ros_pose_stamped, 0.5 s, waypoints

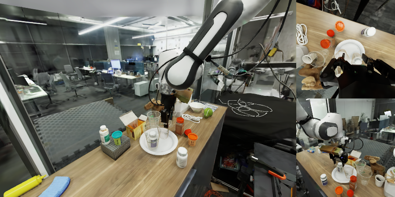R 561 -10 150, -1 -2 -100, -27 96 -2, 65. Camera 286 427 488, 64 -68 -37, -74 -67 -4
pose: {position: {x: 0.5607, y: -0.0095, z: 0.1503}, orientation: {x: 0.137, y: -0.991, z: 0.009, w: 0.005}}
gripper: {position: 0.0647}

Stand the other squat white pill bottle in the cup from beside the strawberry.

pose: {position: {x: 0.4499, y: 0.0485, z: 0.1162}, orientation: {x: 0.128, y: -0.992, z: -0.002, w: 0.001}}
gripper: {position: 0.0643}
